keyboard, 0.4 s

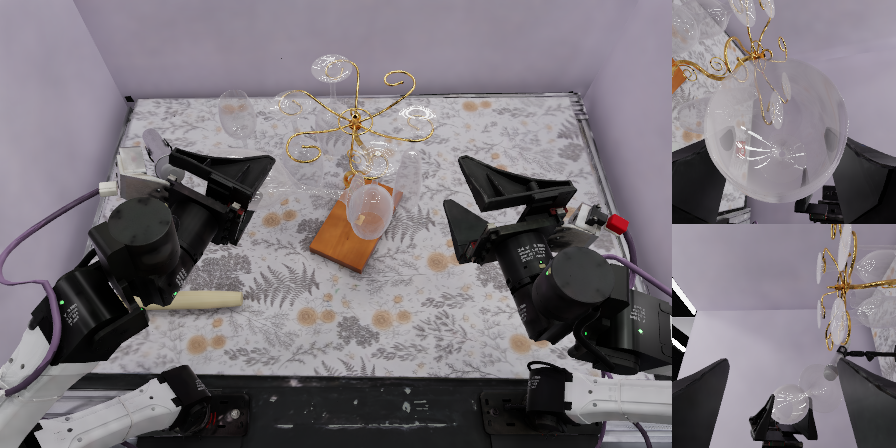R 146 510 359, -20 -2 98, -3 100 2, 89. L -117 516 380, 32 14 94, 33 -94 3, 75. Camera 934, -2 86 52, 100 3 0

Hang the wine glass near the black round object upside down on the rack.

R> a21 f6 s9 q3 l1 L> d23 f1 w11 l10 x15
